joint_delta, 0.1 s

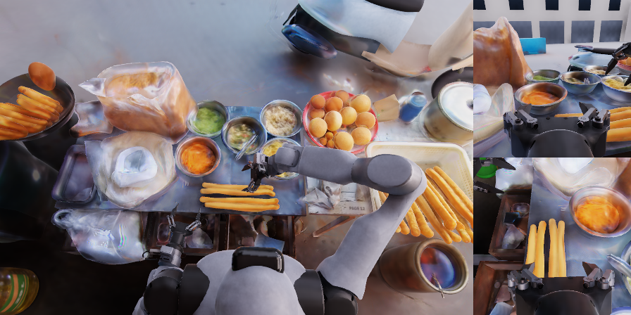R joints -120 -64 69 103 84 -11 -28, 433 24 168, 3 54 -84, 100 1 4, 89. L joints 131 -69 -42 -139 -19 -6 -2, 309 238 178, 96 -16 -24, -17 -99 0, 90. Camera 13 34 1264, 43 1 -90, 3 -100 0

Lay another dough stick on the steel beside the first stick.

done
